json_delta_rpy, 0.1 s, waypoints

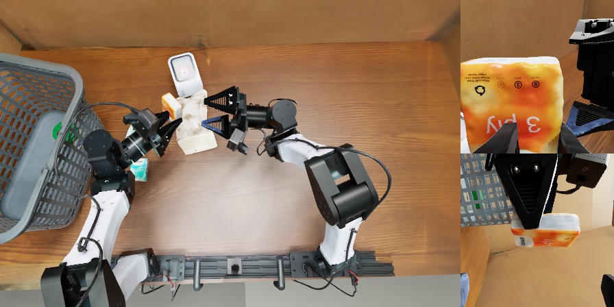R 372 68 243, 4 99 14, 14 -15 98, 97. L 357 150 257, 67 -73 -6, -74 -68 1, 22. Camera 52 18 902, 31 -1 -95, -2 -100 0

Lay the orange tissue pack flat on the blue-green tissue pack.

{"right": {"position": {"x": 1.5, "y": 57.4, "z": 19.2}, "rotation": {"roll": -0.3, "pitch": 0.2, "yaw": 0.1}, "grip": 0.97}, "left": {"position": {"x": 0.3, "y": 0.4, "z": 0.2}, "rotation": {"roll": -0.2, "pitch": -0.1, "yaw": 0.1}, "grip": 0.20}}
